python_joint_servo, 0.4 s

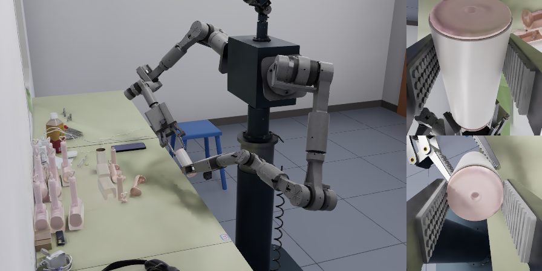R joints -63 66 58 -110 87 70 -18, 308 -60 161, -26 71 -65, 89 -8 -44, 38. L joints 76 80 -21 -112 15 29 142, 284 5 105, 31 -84 -44, 94 35 -1, 41. Torso joints 102. Base. Camera 772 1597 846, -30 -89 -34, -95 32 0
right.servo_j([-1.106, 1.159, 1.013, -1.925, 1.514, 1.223, -0.309])
right.gripper.move(0.038)
left.servo_j([1.324, 1.395, -0.369, -1.952, 0.259, 0.510, 2.477])
left.gripper.move(0.041)
torso.move(0.102)
base.move(0.000, 0.000, 0.000)

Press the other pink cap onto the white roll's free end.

right.servo_j([-1.102, 1.158, 1.007, -1.921, 1.521, 1.218, -0.309])
right.gripper.move(0.050)
left.servo_j([1.318, 1.398, -0.368, -1.953, 0.261, 0.507, 2.480])
left.gripper.move(0.030)
